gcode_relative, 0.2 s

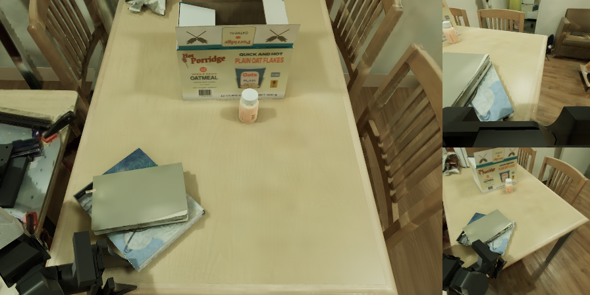R 383 -248 12, 87 29 -41, 32 -95 0, 50. Camera 574 -486 825, 1 57 -82, 100 -1 0

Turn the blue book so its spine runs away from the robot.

G91 G1 X26.1 Y9.8 Z-0.5 A0.2 B0.1 C4.8 S50.1
